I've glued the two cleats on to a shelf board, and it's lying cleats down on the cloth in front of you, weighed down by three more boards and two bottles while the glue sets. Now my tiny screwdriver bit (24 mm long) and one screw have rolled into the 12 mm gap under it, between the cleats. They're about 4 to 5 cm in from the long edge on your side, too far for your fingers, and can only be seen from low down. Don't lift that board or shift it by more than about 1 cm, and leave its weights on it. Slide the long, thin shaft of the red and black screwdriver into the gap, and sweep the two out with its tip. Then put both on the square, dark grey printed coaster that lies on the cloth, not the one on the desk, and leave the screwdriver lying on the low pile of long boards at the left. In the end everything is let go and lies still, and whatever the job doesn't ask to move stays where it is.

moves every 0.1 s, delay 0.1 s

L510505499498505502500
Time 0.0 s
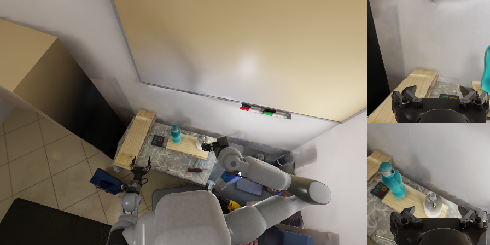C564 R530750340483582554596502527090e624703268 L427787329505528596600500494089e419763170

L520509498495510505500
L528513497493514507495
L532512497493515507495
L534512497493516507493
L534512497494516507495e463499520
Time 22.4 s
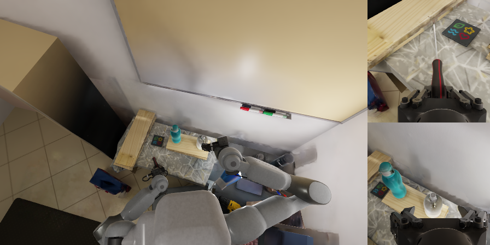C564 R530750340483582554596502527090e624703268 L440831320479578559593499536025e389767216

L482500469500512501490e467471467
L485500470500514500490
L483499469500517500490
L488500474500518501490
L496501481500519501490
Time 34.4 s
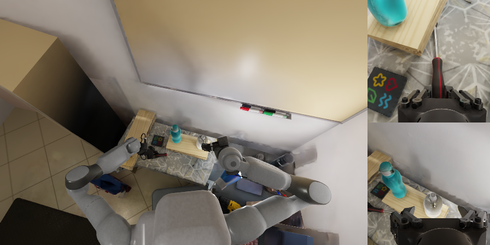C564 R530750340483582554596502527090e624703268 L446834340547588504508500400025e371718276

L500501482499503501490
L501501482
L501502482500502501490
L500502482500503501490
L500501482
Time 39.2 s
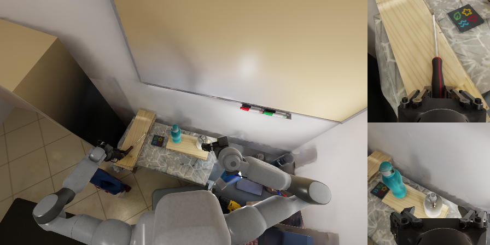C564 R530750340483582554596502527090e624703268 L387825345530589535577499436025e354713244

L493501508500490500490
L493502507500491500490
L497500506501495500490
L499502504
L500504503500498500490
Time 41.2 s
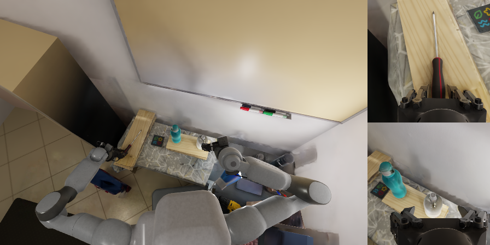C564 R530750340483582554596502527090e624703268 L384828348524589539585500448043e355713246

hold
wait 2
L501490499
L502480498
L510468497500502500500
L520464495500505500500
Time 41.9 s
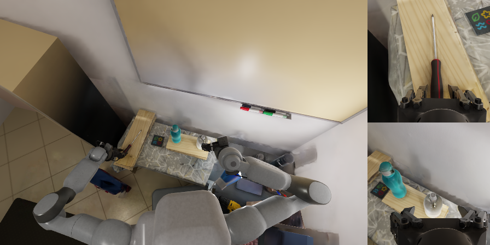C564 R530750340483582554596502527090e624703268 L386820346524590537584500446044e354712245

L531477496501509500500
L536493495500511500500
L538502492499511500500
L538503493500511501495
L537504492500511501495
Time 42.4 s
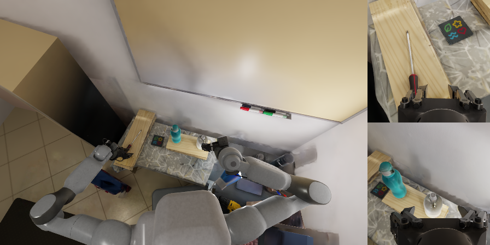C564 R530750340483582554596502527090e624703268 L402817343529590534575501433043e354710245

L538504492499511501500
L537503492499511501500
L538503493499511501500e505497518
L537503492499511501500e505497519
L537503493500511501494
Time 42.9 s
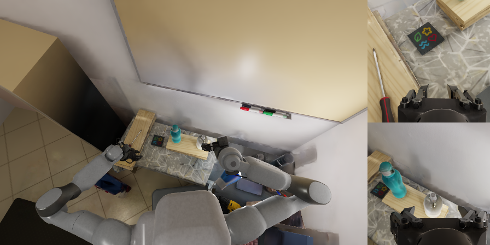C564 R530750340483582554596502527090e624703268 L422819339534591526559501419039e357711253

L536503492499511501494
L537504492499511501500
L536503493500511500500
L536504492499511501500
L536503492499511501500e512496526
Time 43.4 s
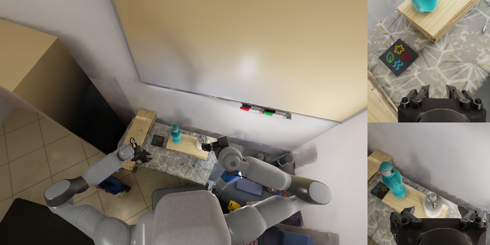C564 R530750340483582554596502527090e624703268 L440821335537591518543501410035e362712263

L537502493500511501495e513495528
L535503493500511501495
L535504493499511501500
L535504493499511501500
L534504494500511501500
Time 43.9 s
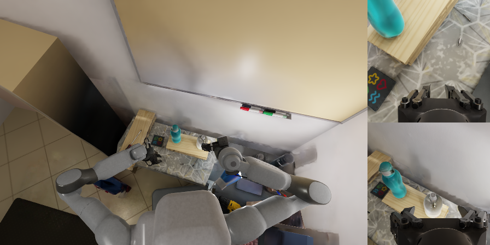C564 R530750340483582554596502527090e624703268 L457822331538592511526500403030e369712275

L534504493500511501500e521494529
L534504494499510501495e524492530
L533503495500511502495
L531504495500510502500
L519503497500506501500
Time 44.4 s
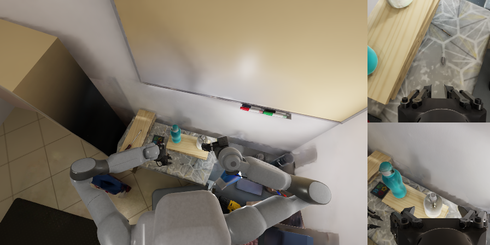C564 R530750340483582554596502527090e624703268 L475824327538592503507500400026e380711287

L514506499500504501500e516493516
L514509500499505501500e519492518
L517507500500506501500
L511506502500503501500
L508505500500502500500
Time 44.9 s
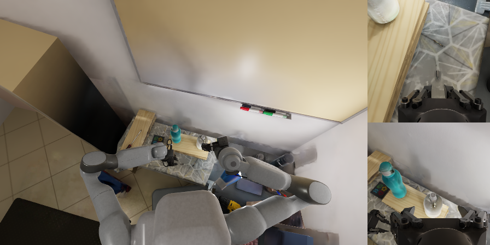C564 R530750340483582554596502527090e624703268 L483826326537593500499500400026e388710295

L506506499e512491510
L505507500500502500500e514489511
L503506503
L502506503
L504506501500501500500
